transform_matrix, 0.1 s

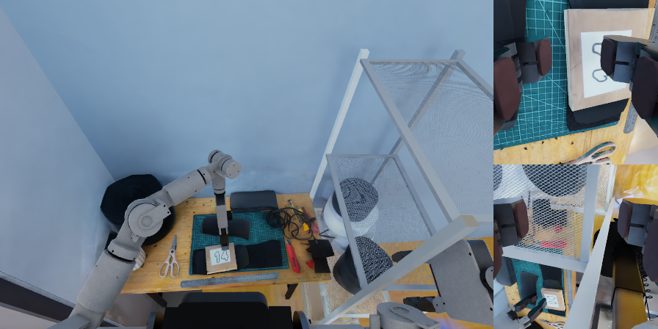R 172 -503 416, 27 1 -96, -96 -1 -27, 101. L 447 54 52, -33 -3 -94, -94 -10 33, 62. Camera -45 -36 1195, 64 -1 -77, -1 -100 1
right matrix: 0.009 -0.962 0.271 0.172 -1.000 -0.006 0.012 -0.503 -0.009 -0.271 -0.962 0.416; gripper: 0.101
left matrix: 0.103 -0.939 -0.327 0.447 -0.995 -0.099 -0.031 0.054 -0.004 0.329 -0.944 0.052; gripper: 0.062

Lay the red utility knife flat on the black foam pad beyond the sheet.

right matrix: 0.008 -0.962 0.273 0.173 -1.000 -0.005 0.012 -0.502 -0.010 -0.273 -0.962 0.418
left matrix: 0.109 -0.938 -0.330 0.448 -0.994 -0.101 -0.040 0.053 0.004 0.333 -0.943 0.066; gripper: 0.063
